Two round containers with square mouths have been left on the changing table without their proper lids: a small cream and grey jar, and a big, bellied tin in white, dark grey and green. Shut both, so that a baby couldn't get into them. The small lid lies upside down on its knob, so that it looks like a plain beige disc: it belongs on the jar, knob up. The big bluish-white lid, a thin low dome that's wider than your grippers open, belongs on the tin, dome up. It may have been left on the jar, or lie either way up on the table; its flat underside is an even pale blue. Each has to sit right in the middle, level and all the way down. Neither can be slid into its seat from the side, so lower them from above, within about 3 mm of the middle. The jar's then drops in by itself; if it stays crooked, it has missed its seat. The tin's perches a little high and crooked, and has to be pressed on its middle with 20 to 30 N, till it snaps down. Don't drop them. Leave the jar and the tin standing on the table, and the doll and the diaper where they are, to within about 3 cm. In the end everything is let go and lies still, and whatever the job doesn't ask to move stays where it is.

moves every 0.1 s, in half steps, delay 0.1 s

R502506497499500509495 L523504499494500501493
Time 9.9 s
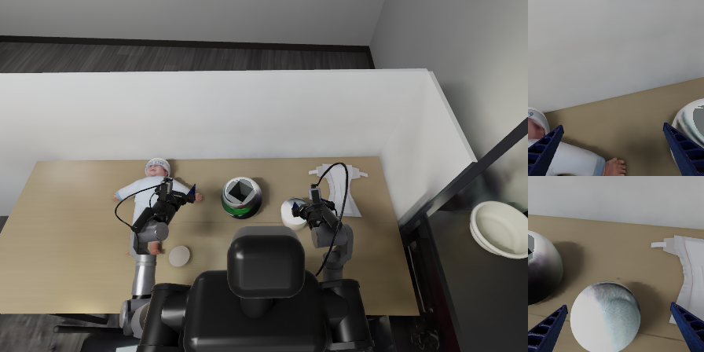C557 R545758386484556581598500520104e560756281 L412758408522525594597503477103e404747277

R502512494498502516495 L547510499488502504493
R509520491495504521489e536496474 L572506499485506504482
R507522490495504524491e550494471 L574506499485504504486
R514522490495504521494 L574506499485504504492
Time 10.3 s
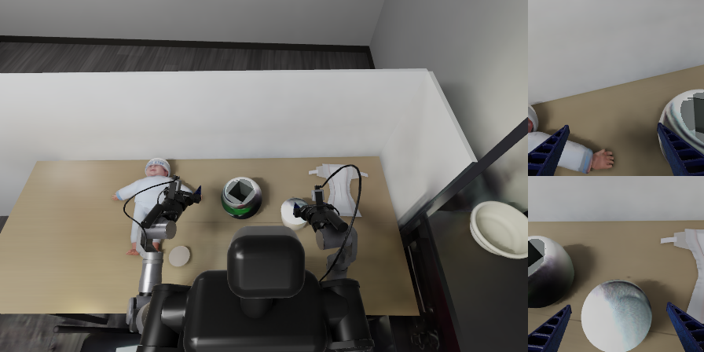C557 R545761384476555580597515518092e564755277 L423761407522536591597504475085e408749280

R508522489495502524490 L577506498482506504484
R510520490495504524491e535492468 L577506498482506504485
R510522490495504524495e544488465 L576506500482504504491
R508524489495502521491 L574510499481504506481
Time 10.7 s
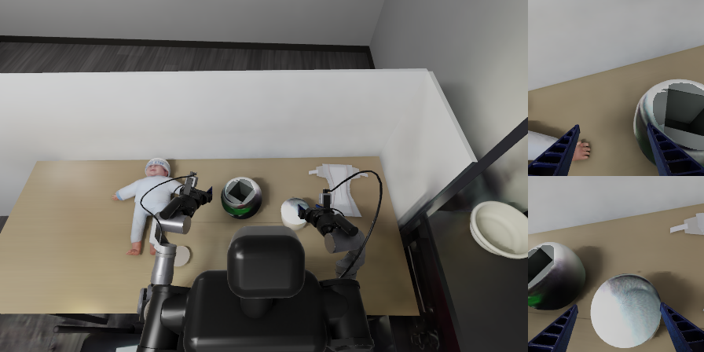C557 R546764382468552579593533517083e569754272 L437764406522549584596503473069e415750288

R510524490495504524491 L577508498478506507482
R510522493497504522495e525490471 L573508498479506505490
R510524490494504525491e532486469 L572508499478506507481
R508528486493502527491 L573512498473506508482
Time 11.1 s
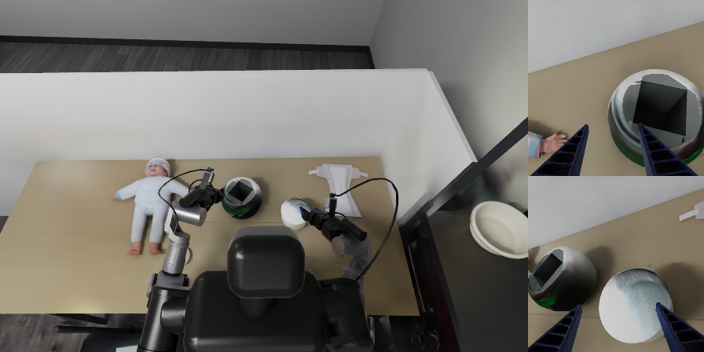C557 R547768380460548578586549514072e573753266 L451767405522563574595503469045e420748299

R510522490495504521494 L559506500478506507490e514470559
R513524489495506524490 L552506500475506507481e514462564
R508526489497504532491e513490475 L552512495469506510482
R515534486493506534487e517488476 L553504498466506510472
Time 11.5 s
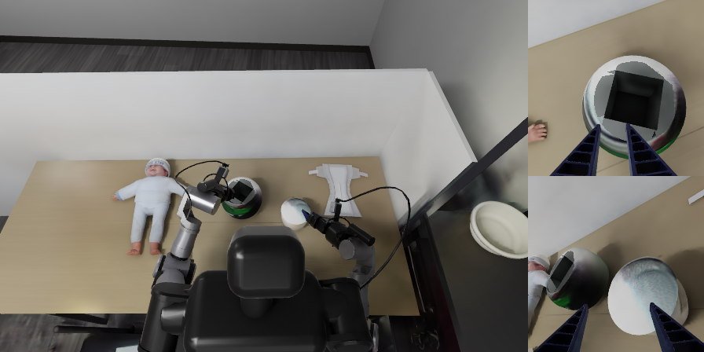C557 R547771378453540578574566511059e575752262 L463769405521578559594501465019e425741312

R514536483491504533491 L538506498466506510481
R510532485493504534486 L518502503481504506493e505454545
R512532486493506537490 L506500502493502503500e484474518
R512532486493506537487 L494502501
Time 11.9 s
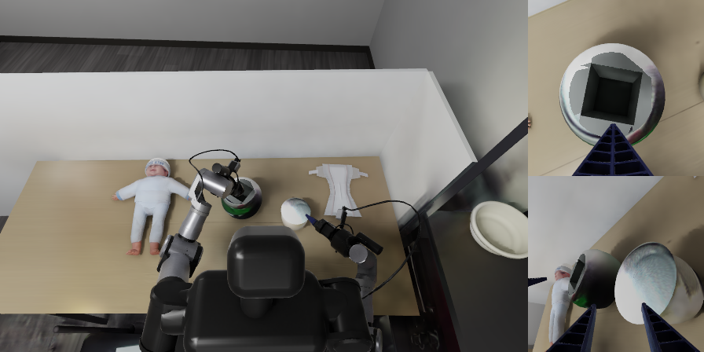C557 R549777375445530578555583507042e576751259 L468769404519587546592500462000e430733322

R513534485492506536491e501500498
R510534490493504534489e504500505
R507540490493504534493
R502536497494504533500 Le483490503
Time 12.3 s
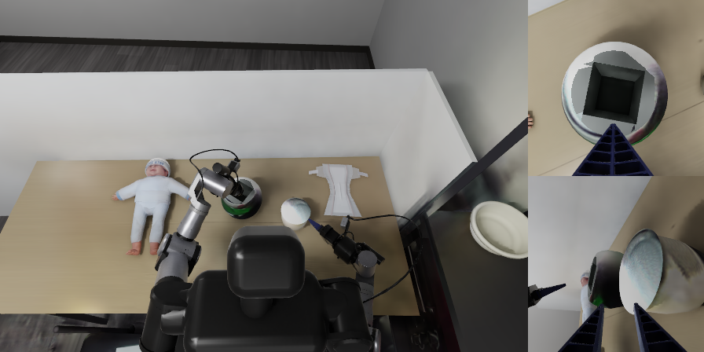C557 R550783373441519578532595501028e574752261 L468769404519587546592500462000e428732322

R503530500494504525500 Le480490503
R503522502496502519500 L496498502
R500518503497502515500e510498514
R500514503498502513500e512498511
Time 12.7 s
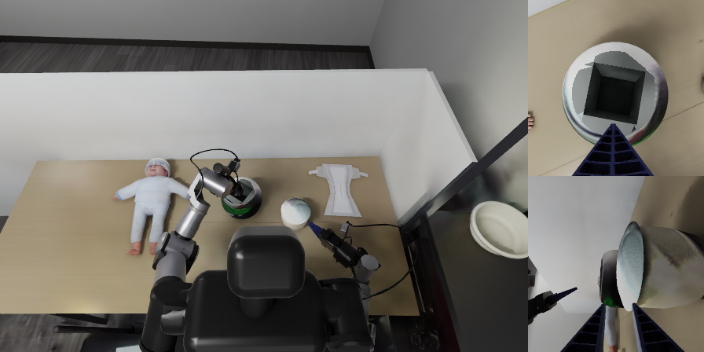C557 R551788373440511579517599499028e573753265 L468769405519587546592500462000e427731323

R498518499496502512500
R497516500497502515500
R497512500498502516500
R500512503498502513500 Le484492501
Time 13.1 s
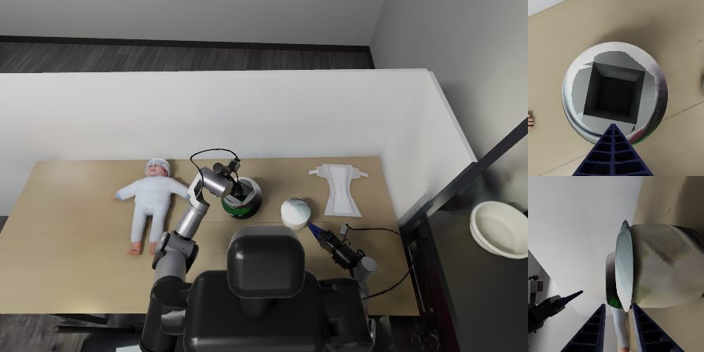C557 R550790373440507580507600497028e573753267 L468769405519587546592500462000e426730323

R500508503497500508500 Le486492502
Re509498504
hold
R500504497
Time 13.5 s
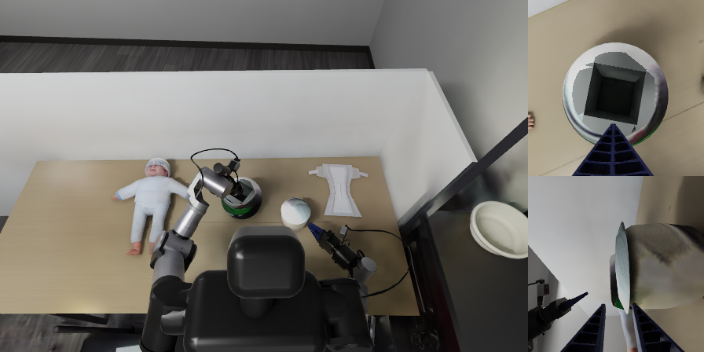C557 R550791373440505580503600496028e574753269 L468769405519587546592500462000e425729323

R500504497
hold
hold
hold
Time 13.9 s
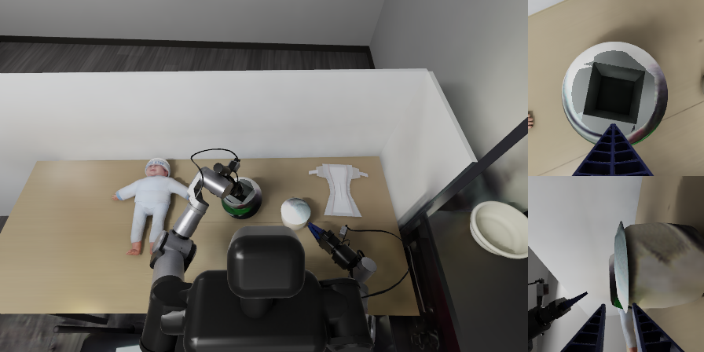C557 R550791373440506579503600496028e574753269 L468769404519587546592500462000e425729323

hold
R494502508
R487502518
R481500523
R481498523
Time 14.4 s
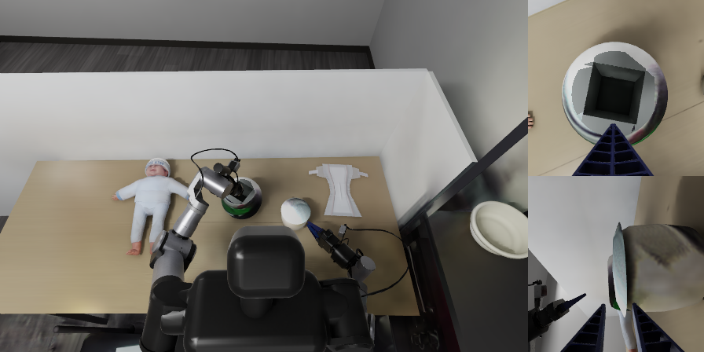C557 R549792376440506580504600495028e573753271 L468769405519587546592500462000e425729323

R483498520
R486496517
R490498510
R494498508e512496504
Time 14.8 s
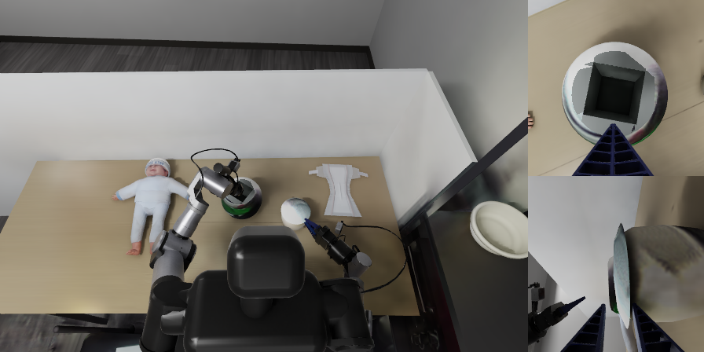C557 R546792378440506580504600495028e573753273 L468769405519587546592500462000e425729323

R497502505500500500483e513496502
R497508500500500500483
R498506499500500500478
R499500502500500500487
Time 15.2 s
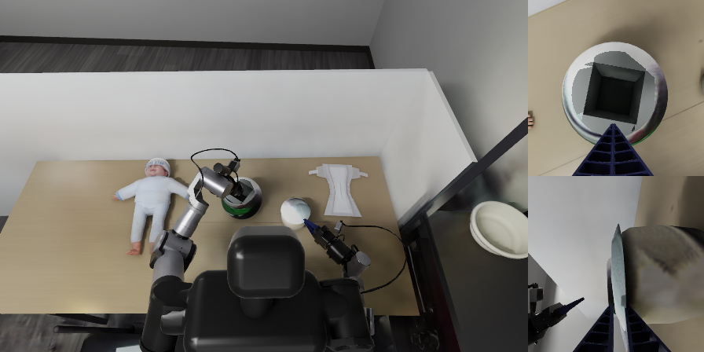C557 R546793379440506580504600495004e574753273 L468769405519587546592500462000e425729323

R500496503
hold
hold
R500490500
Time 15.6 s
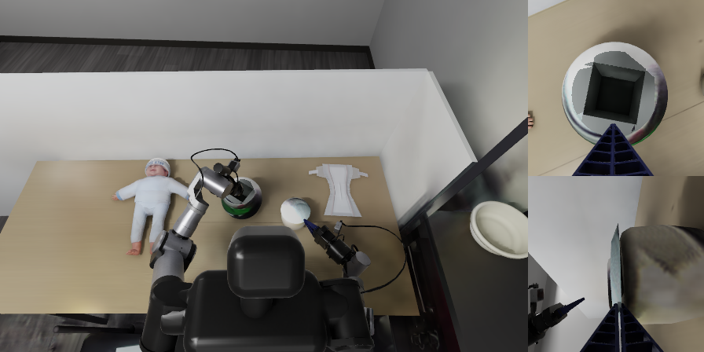C557 R546792379440506580504600496004e574753273 L468769405519587546592500462000e425729323

R500482500
R500476500
R499476502
R498484499
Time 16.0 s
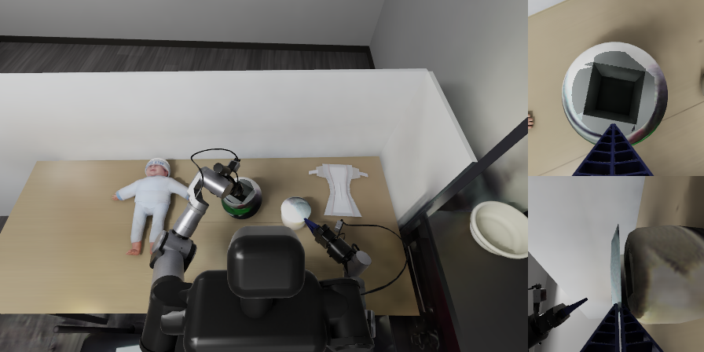C557 R546789379440506580504600495004e574753271 L468769405519587546592500462000e425729323

R498494499
hold
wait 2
R497474500
R496450502
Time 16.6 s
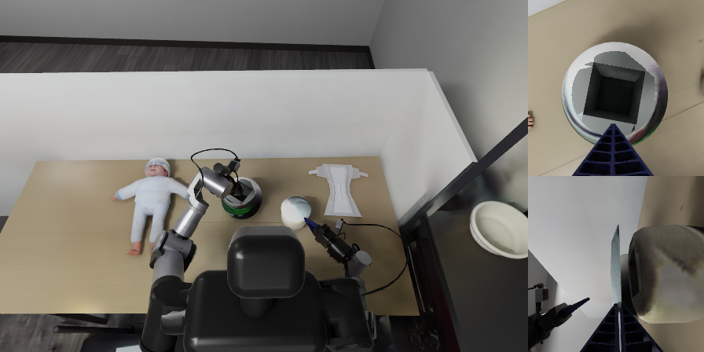C557 R546787379440506580503600495004e575752270 L468769405519587546592500462000e425729323

R468452507501494498497
R442468513501490498497
R429474513501490498497
R430480516501490498497
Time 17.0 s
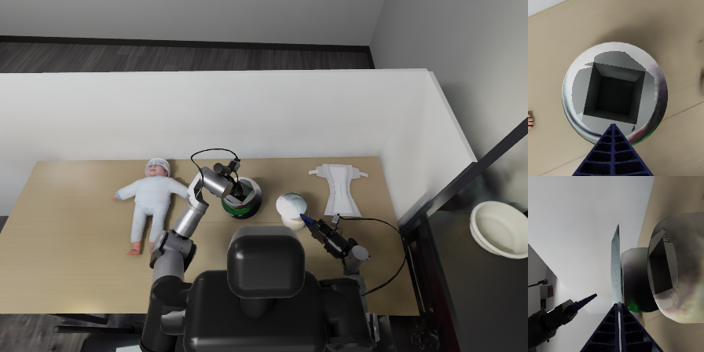C557 R537780381437508577505600495004e575752269 L468769405519587546592500462000e425729323

R425486516500490500497
R426488518500490500497
R453490511500492500497
R455490512500492500497
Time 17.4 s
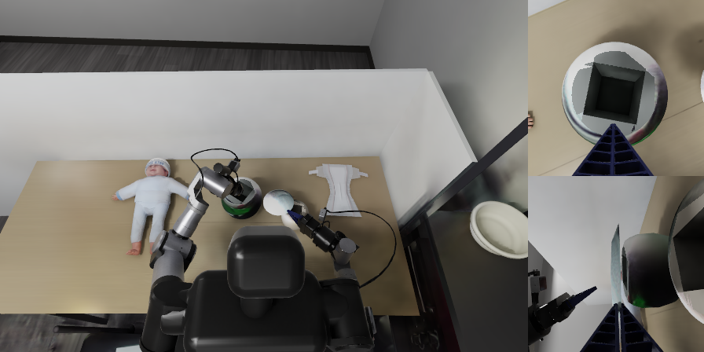C557 R525778384432508573506600494004e574753273 L468769405519587546592500462000e425729323

R441494514500490500497
R430492516500488500497
R456496510500494500497e503498524
R464496509500494500497e507496522
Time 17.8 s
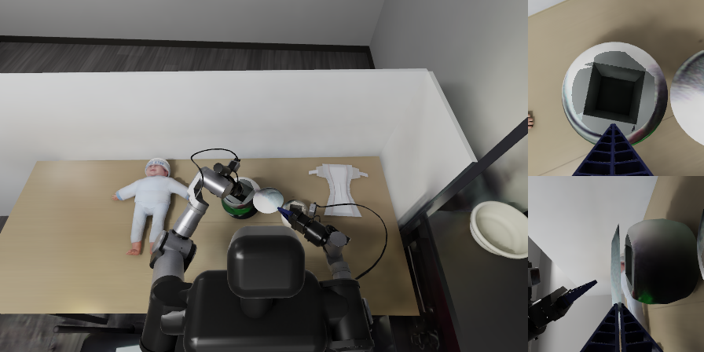C557 R513777387428508568507600495004e572753279 L468769405519587546592500462000e425729323

R465500507498492499497
R464494509500492500497
R473498508
R477498505498496499497
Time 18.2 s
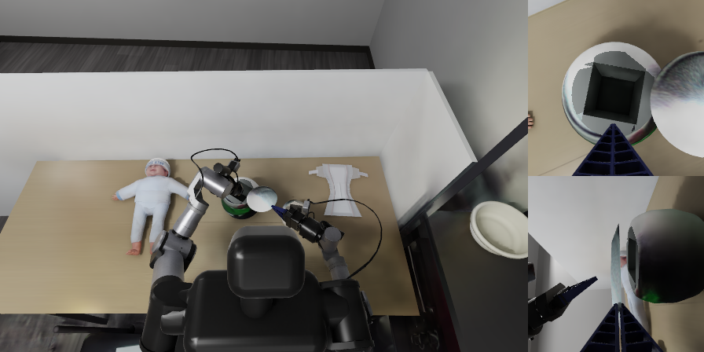C557 R508776388425509565508600495004e573753282 L468769405519587546592500462000e425729323

R480498503
R487496505
R488498504500496500497
R486496502
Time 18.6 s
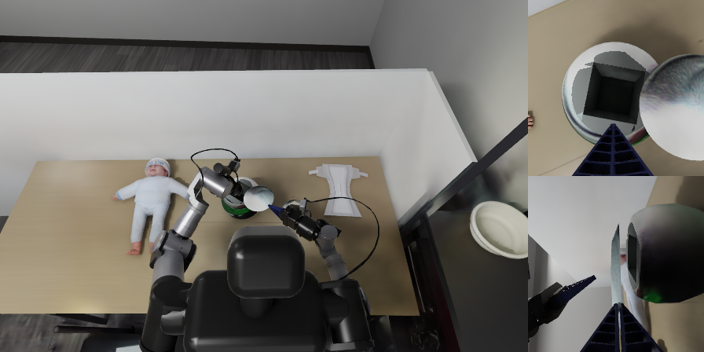C557 R504776389424510564508599494004e572752284 L468769405519587546592500462000e425729323

R486498502
R488500504
R492498501e507496510
Re511494508
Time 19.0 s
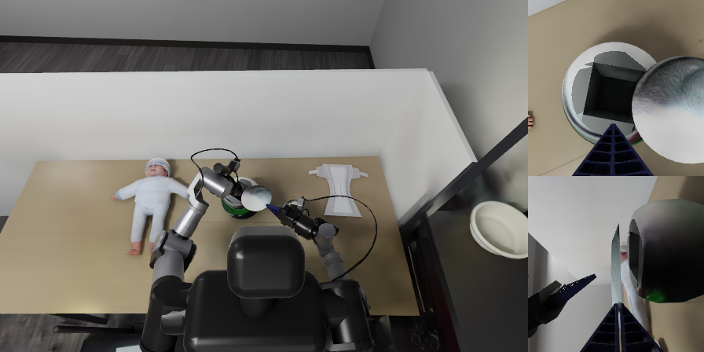C557 R502776390423510563508600494004e572752286 L468769405519587546592500462000e425729323

hold
R497496500
R499496502
R499496502
